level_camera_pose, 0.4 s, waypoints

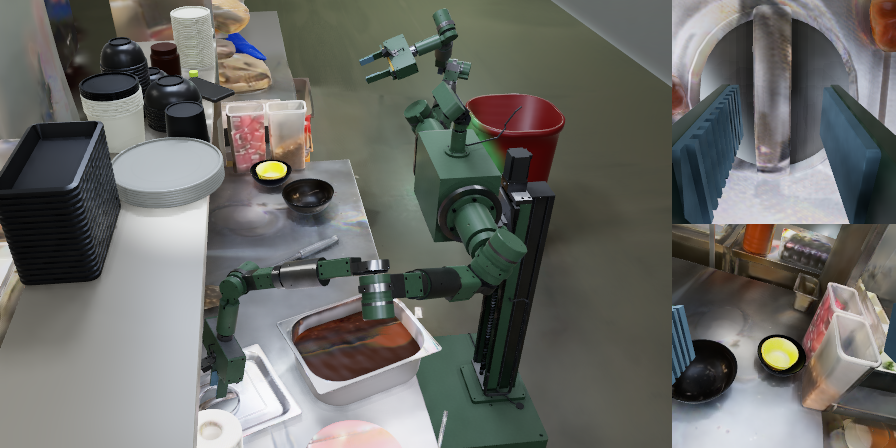R 101 803 2057, -93 36 -10, -21 -27 94, 86. L -277 1199 1073, -18 98 -10, -48 0 88, 36. Camera 1243, 0 56 83, 100 0 0
R525701764407536490479473594086 L431800518482598490452500588036

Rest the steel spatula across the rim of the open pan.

L439792557484598490449500586036
